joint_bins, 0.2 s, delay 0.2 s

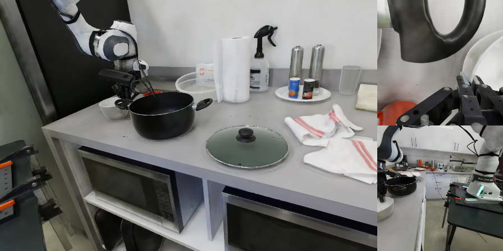R joints -3 48 26 -102 -11 143 -12, 580 267 57, -13 20 -97, -57 79 24, 5. Camera 265 -673 385, 50 75 -43, 80 -59 -10

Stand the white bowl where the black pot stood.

128 128 128 128 128 128 128 0
